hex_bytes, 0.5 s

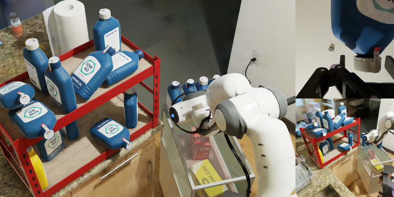R 364 1242 1219, 75 28 59, -62 1 78, 68. Camera 1315, 0 72 70, 100 0 0

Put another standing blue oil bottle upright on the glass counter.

72582D4096487AB7933D4
